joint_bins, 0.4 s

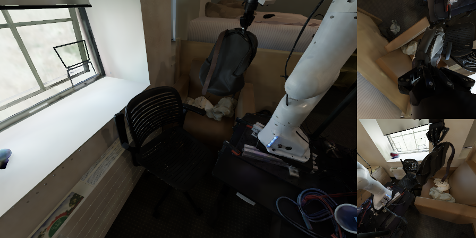R joints -18 2 -31 -98 1 103 -35, 390 -440 468, 3 -5 -100, 28 96 -5, 10. Camera 117 689 620, 43 -63 -64, -82 -58 2

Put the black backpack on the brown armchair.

124 140 124 126 133 138 154 0
